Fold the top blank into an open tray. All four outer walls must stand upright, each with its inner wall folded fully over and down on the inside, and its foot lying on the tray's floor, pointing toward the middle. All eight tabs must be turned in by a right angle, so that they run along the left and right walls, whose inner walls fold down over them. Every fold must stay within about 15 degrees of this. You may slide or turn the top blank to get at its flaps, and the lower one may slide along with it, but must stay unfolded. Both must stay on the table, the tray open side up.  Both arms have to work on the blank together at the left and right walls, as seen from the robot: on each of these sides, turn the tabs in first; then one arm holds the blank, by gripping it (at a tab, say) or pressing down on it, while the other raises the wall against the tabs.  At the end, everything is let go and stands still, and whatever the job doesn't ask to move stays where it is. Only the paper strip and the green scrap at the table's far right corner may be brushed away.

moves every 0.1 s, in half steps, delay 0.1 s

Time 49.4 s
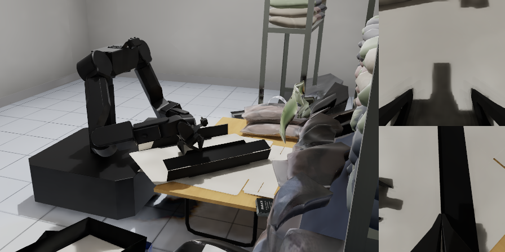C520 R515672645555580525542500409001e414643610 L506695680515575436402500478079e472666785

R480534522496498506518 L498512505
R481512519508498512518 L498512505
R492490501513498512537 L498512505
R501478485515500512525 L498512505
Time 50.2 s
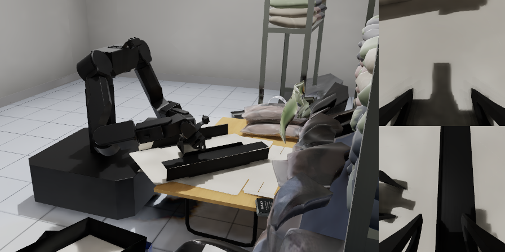C520 R517669645550578538547513412054e417642609 L506695680515575436402500478079e472666785

R495586463502506512500 L498512507
R489584481500504513500 L498510505
R486576490494502508489 L498510505
R485574501489500504489 L498512505
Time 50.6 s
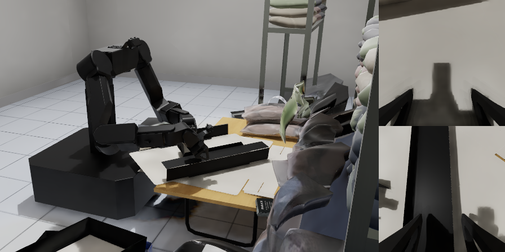C520 R520675637551578537543514411052e418640609 L506695680515575436402500478079e472666785

R482572504487498507476 L498510505
R483564500487498507483 L498510505
R487550492491500505475 L498510505
R488546489494500508485 L498510505
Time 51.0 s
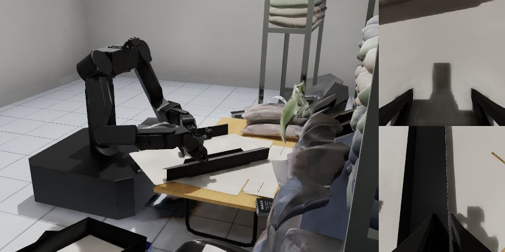C520 R521680636554578531543506410020e418641609 L506695680515575436402500478079e472666785

R484544491495500510484 L498504505
R485542493495500510494 L498496505
R484538497497500510500 L498490505
R483538495497502510500 L499484504
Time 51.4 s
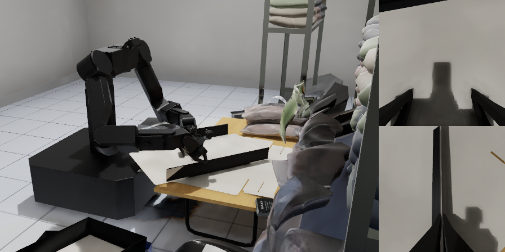C520 R521682635554578531544505410003e418641609 L505695681514576437402500478079e472666784

R483538495497502510500 L501478504
R484536497497500510498 L503474501
R486534496497500510498 L502468499
R486534496497502510498 L504464499495500498500
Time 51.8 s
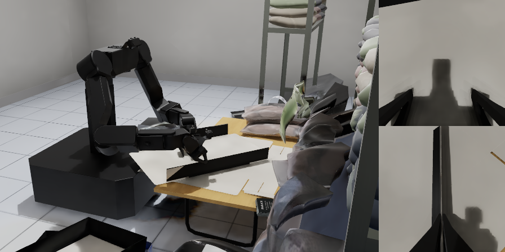C520 R521682635554578531544505410002e418641609 L505695682513578439402500478079e472666784

R486534496497502510498 L505464496492500496500
R486534496497502510498 L507466495492500496500
R486534496497502510498 L507466495492500496500
R486534496499502509498 L507466495490500497500
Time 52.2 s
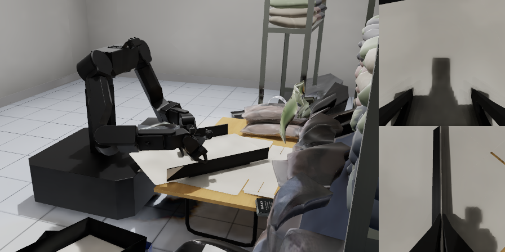C520 R521682635554578530544504410002e418641610 L504695682513579440402500478079e472666784

R486534496499500509498 L508466493490500497500
R486534496499500509498 L509468495492500496500
R485534495497502510498 L509472497494500496500
R485534495497502510498 L510478499495500498500
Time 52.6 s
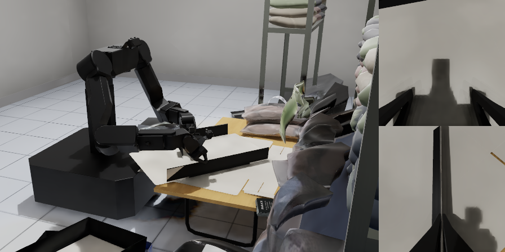C520 R521682635554578531544504410002e418641610 L504693681513578439402499479079e472666784

R484534497497502510498 L509486501
R484534497499502509498 L511492500
R484534497499502509498 L506494498
R484534497499500509498 L504494499
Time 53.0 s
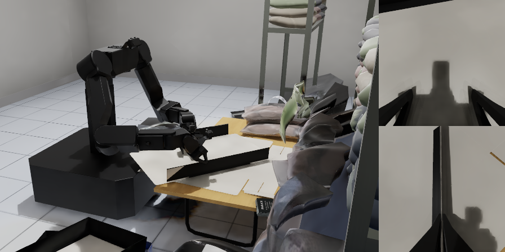C520 R521682635554578530544504410002e418641610 L504692682513577438402499479079e472666785

R484534497497500510498 L504496499
R484534497497502510498
R484534497499502509498
R484532497499500509498
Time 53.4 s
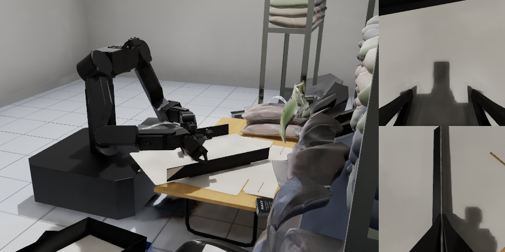C520 R521682635554578530544504410002e418641610 L505691681514577438402500479079e472665785

R482534498499500509498
R484534497499502509498
R492528496497494510498 L510500503
R501524497497488510498 L518498504
R518524498499482509498 L531500508
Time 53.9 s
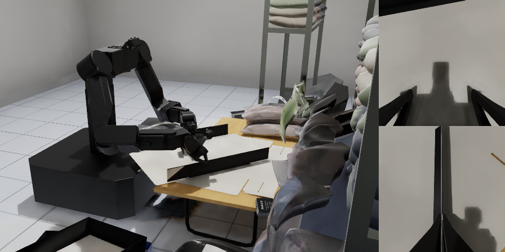C520 R522682635553579531547504412002e420640609 L505690681513576437402499479079e473665785

R530524502500478506498 L536506513
R538526506501476508498 L540510516506498500500
R541524507499474509498 L543510514507498502500
R541524509498472507498 L547506513
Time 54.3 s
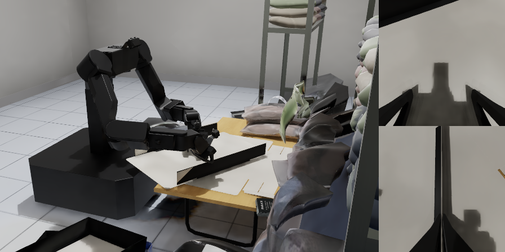C520 R529682636546579540562504422002e432634610 L511689682513576437402500480079e476663785

R540524511498474507498 L550508516504496501500
R534524511499478509498 L551510518504496501500
R530522513499478509498 L548510517505498502500
R520522510499482509498 L548508517505498502500
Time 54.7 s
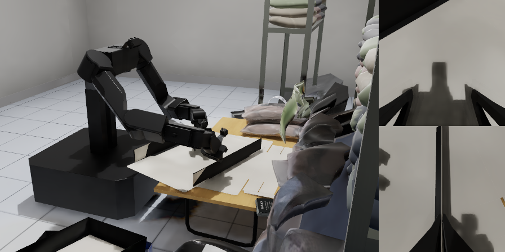C520 R538682639538579549577502437002e449624616 L519688684513577437402500480079e481660785

R513522508497488510498 L548508517505496502500
R499520503496494508528 L544512516505496502500
R491516499496500508528 L541514515
R489488500499500504521 L535520515
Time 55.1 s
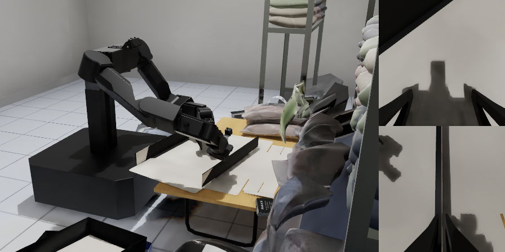C520 R542683641531581550582503444018e461614622 L527687685513578438402500479079e486656784

R492458501 L531524516
R497432497503502497500 L519530512
R497424491 L512530511
R495440493503502497500 L505528509
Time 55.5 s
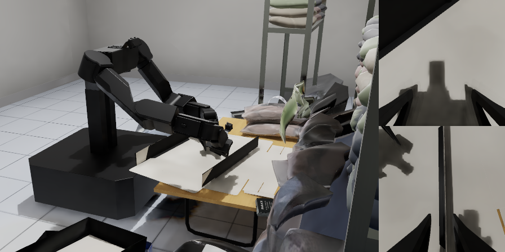C520 R541675641529582549582506442029e458616619 L532690686513577438402500478079e488655784

R490466478503514503471 L502528506
R483488459503528508471 L500532506
R475506443501532510485 L498538507506500500500
R474510444501532510500 L495544504506502500500
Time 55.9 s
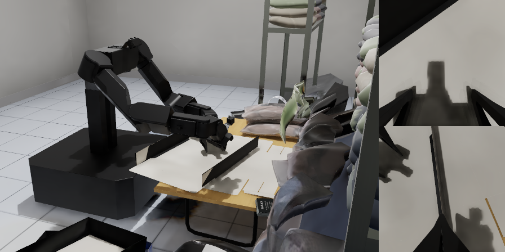C520 R540668636532583545572509431000e452619615 L533692687514577438403500477079e488655784

R481504452503532508500 L491538503505502502500
R480502456503530508500 L491528503505502502500
R477504453503530509500 L490520501
R478504450503532509500 L490518501
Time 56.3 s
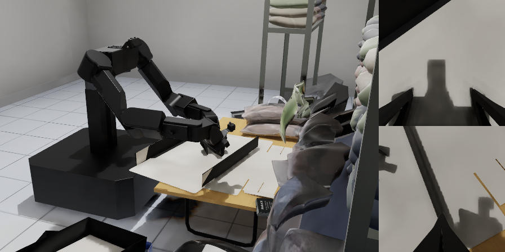C520 R537670626536585538552515416000e445623611 L534695687514577438403500478079e488655784

R480504450501532508500 L490520501505500502500
R479504452501530508500 L490518501
R478504450501530510500 L492514501
R478506450503532509500 L494512500
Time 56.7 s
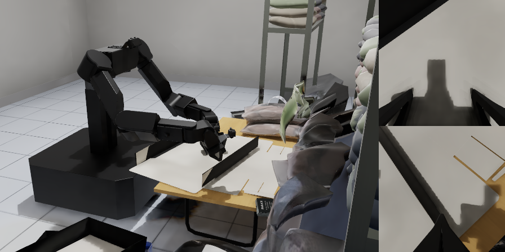C520 R535671616537588529529519406000e440625609 L534695687514578438402500478079e488654784

R482524462502522506500 L494512500
R484540478501512504500 L494512500
R486548486501508504500 L494510500
R485546488502508506500 L494512500
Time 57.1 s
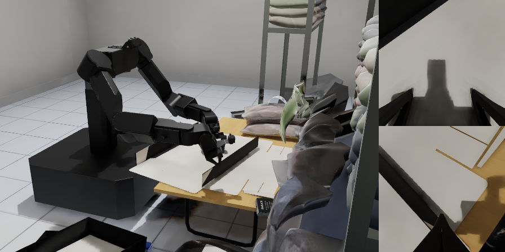C520 R533675609539589525515520403000e438626608 L534695687514578438402500478079e488654784

R488538496501504504500 L494512500
R495532504 L494512500
R496530508 L494512500
R494528508 L494512500
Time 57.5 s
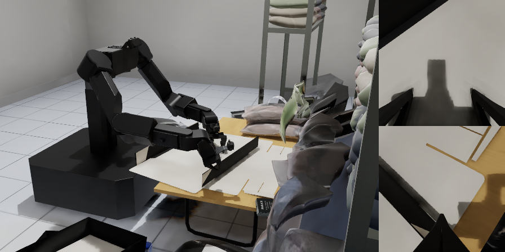C520 R532680607539589524512520403000e437627609 L534695687514578438402500478079e488654784

R494526506 L494510500
R494528506 L494512500
R492530507 L494512500
R493524509 L494512500
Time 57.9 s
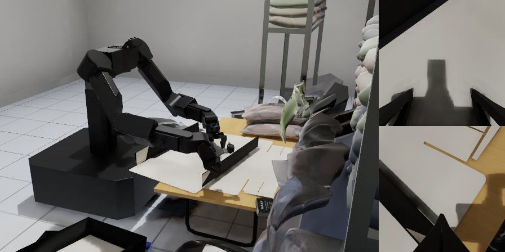C520 R533682607540589524512521403000e438627609 L534695687514578438402500478079e488654784

R492518507 L494512500
R494514508 L494512500
R494514508 L494512500
R494512508 L494512500
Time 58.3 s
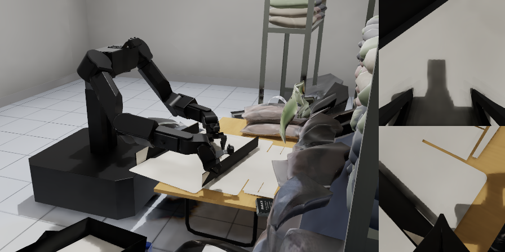C520 R532683607539589524511521403000e438628610 L534695687514578438402500478079e488654784

R494512508 L494510500
R494510506 L494512500
R498506505 L494512500
L494512500
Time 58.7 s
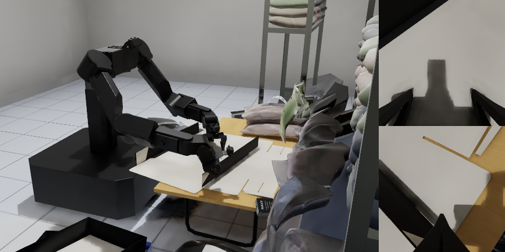C520 R532685608538589524512521403000e438628610 L534695687514578438402500478079e488654784

L494512500
L494512500
L494510500
L494512500
L494512500
R470498500500514500500 L494512500
R441498502500528500500 L494510500
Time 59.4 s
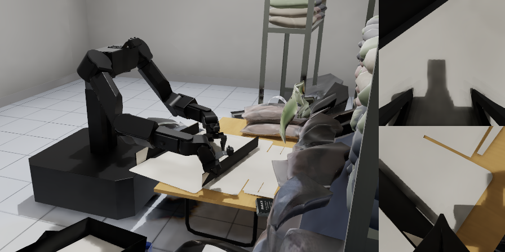C520 R532685608538590523509521403000e437629610 L534695687514578438402500478079e488654784

R439498509501516497500 L494512500
R452488521501514496500 L494512500
R465476538500522494500 L494512500
R455478558500518494500 L494510500
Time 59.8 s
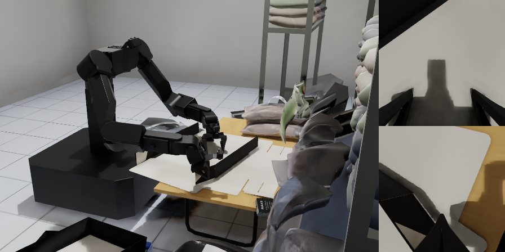C520 R521688611539590516492521403000e424637609 L534695687514578438402500478079e488654784

R466488565499520496500 L494512500
R484484567498522494500 L494512500
R499480568502518493500 L494512500
R502484578504518494500 L494510500
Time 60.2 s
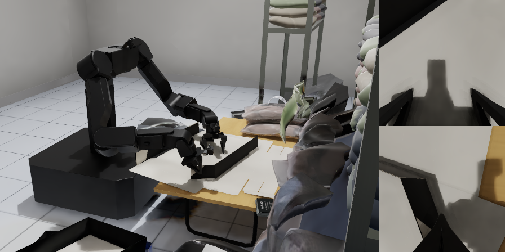C520 R515687621542591507474519405000e417645613 L534695687514578439402500478079e488654784

R498490566503526497500 L494510500
R481492566503522497500 L494510500
R467494569503514497500 L494512500
R444492545503506497500 L494510500
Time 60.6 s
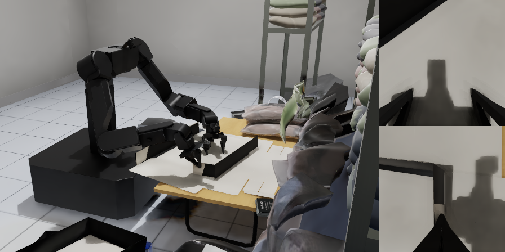C520 R513686632544590500457520412000e417652619 L534695687514578439402500478079e488654784

R432486529e444498480 L494512500
R425480510e439486466 L494510500
R423476498 L494510500
R423480510 L494510500
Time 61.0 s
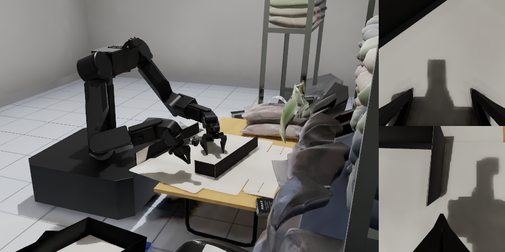C520 R500684638544590500456522413000e408653618 L534695687514578439402500478079e488654784

R425482521499498496500 L494512500
R427478515496500495500 L494512500
R426476520496500495500e446482479 L494512500
R428476524498500494500e450480480 L494512500
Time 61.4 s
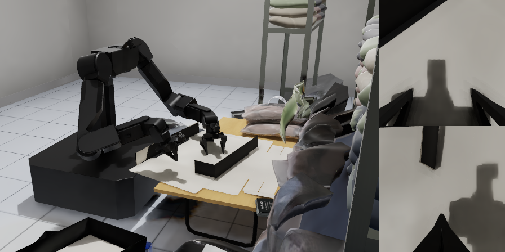C520 R486682642546589499456522413000e397653617 L534695687514578439402500478079e488654784

R427478526496498495500 L494512500
R425480529 L494510500
R426482531499498496500 L494510500
R427480526 L494510500
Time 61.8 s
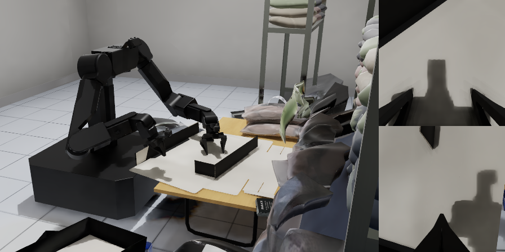C520 R473679646548587497455521413000e388651615 L534695687514578439402500478079e488654784

R424484531499498498500 L494510500
R429482532499498496500 L494512500
R427486534 L494510500
R427492539 L494510500
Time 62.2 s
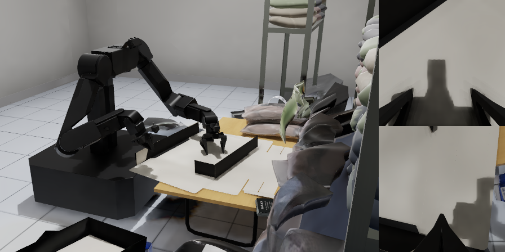C520 R460676652551586494455521413000e378651616 L534695687514578439402500478079e488654784

R429496538 L494512500
R432504541 L494512500
R431508539 L494512500
R432514541 L494510500
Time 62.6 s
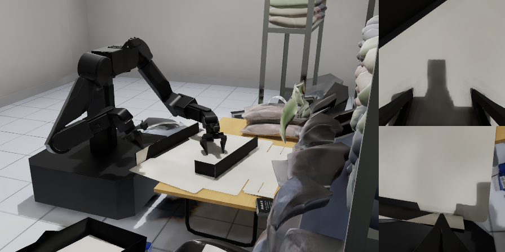C520 R447676659552585494456520413000e369651620 L534695687514578439402500478079e488654784

R454538531e440500534 L494512500
R478560521e447502536 L494512500
R487564505501506504500 L494512500
R516538473497506503500 L494510500
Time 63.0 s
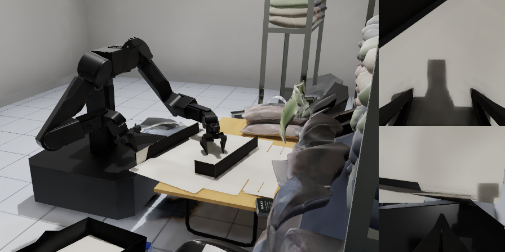C520 R440684666552585497458522412000e360651625 L534695687514578439402500478079e488654784

R541512456 L494512500
R553496447497502497500 L494512500
R562494454494502496500 L494510500
R566500466 L494510500
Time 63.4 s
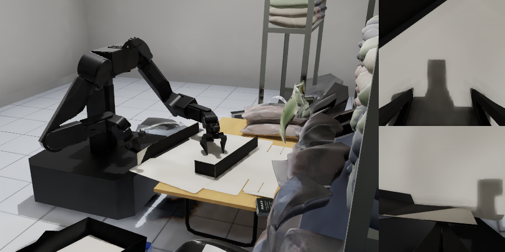C520 R446687662550586498457523413000e363652624 L534695687514578439402500478079e488654784

R575496471 L494512500
R574498493e566534513 L494512500
R572502511e570540524 L494510500
R563500516 L494510500
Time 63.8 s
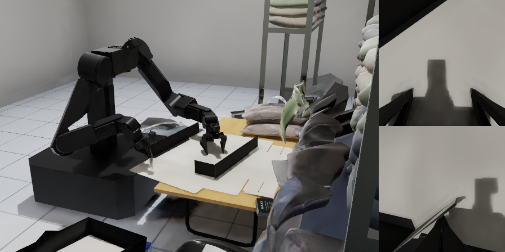C520 R459687658551586495456521413000e374656623 L534695687514578439402500478079e488654784

R561500510 L494510500
R561502504 L494512500
R574500493 L494510500
R574500480 L494510500
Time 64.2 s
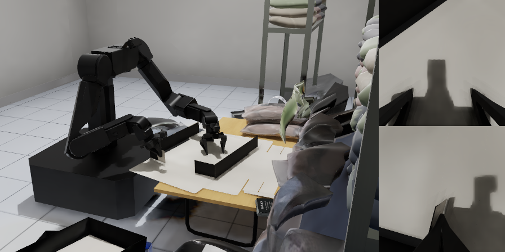C520 R471687661551586495456522413000e386660626 L534695687514578439402500478079e488654784

R548502449503504508500 L494510500
R530500428507506513500 L494510500
R522494414503508509500 L494510500
R518494402500510511540 L494512500
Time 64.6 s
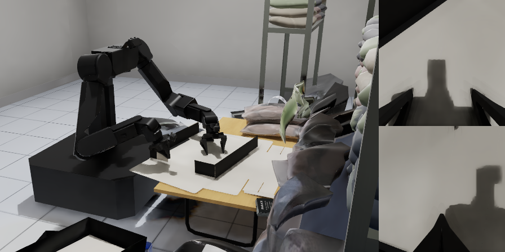C520 R479688656546589501456524413000e394659624 L534695687514578439402500478079e488654784

R516494407503508514540 L494510500
R518492402505508513540e512450445 L494512500
R514492425500508506540e509458454 L494512500
R514490421496508508540 L494512500
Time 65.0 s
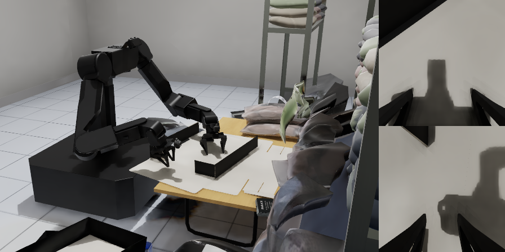C520 R482688642538593504451524416050e395653616 L534695687514578439402500478079e488654784

R512494428505504513540 L494512500
R519492404505508513525 L494512500
R514490419500510506511 L494512500
R511498428500510506500e511456464 L494512500
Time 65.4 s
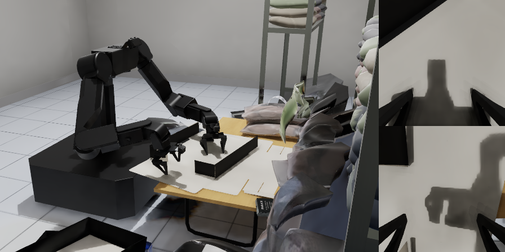C520 R484688631531595507449522417098e398647610 L534695687514578439402500478079e488654784

R508504440506504511500e514452463 L494510500
R511498418498506511500 L494512500
R505500443501508508500 L494512500
R502512470 L494512500
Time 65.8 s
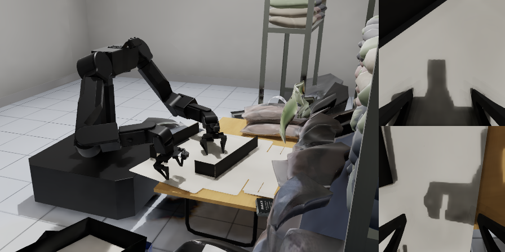C520 R487688621525596509445522419099e400641606 L534695687514578439402500478079e488654784

R501516478e502482487 L494510500
R498520484e502482489 L494512500
R495516479 L494510500
R497510480 L494510500
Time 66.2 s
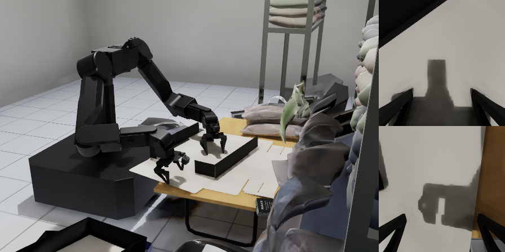C520 R487692620525596510445522420099e401640605 L534695687514578439402500478079e488654784

R497510486 L494510500
R497514491 L494510500
R497516492 L494512500
R494516496 L494510500
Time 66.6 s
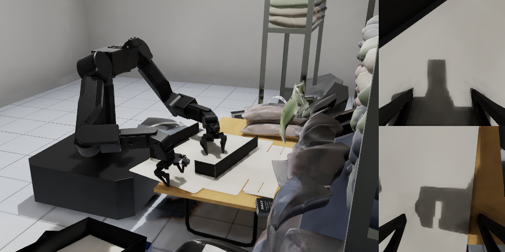C520 R488694617526596508444522420099e401639605 L534695687514578439402500478079e488654784

R495514498e502494495 L494510500
R495512498e502494495 L494512500
R493514498 L494510500
R493514498 L494512500
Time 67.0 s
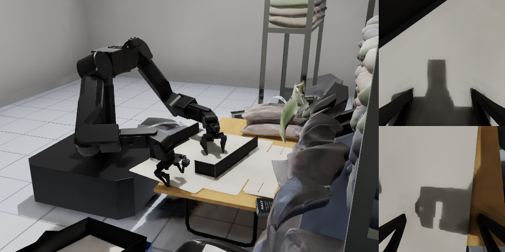C520 R488694617526596509444522420099e401639604 L534695687514578439402500478079e488654784

R493514498 L494512500
R493514498 L494512500
R493514498 L494510500
R493514498 L494512500
R493514498 L494512500
R493514498 L494510500
R493514498 L494512500
R493514498 L494512500
R493514498 L494510500
R498508511 L494512500
R502502525 L494510500
R504502535 L494512500
R504502541 L494510500
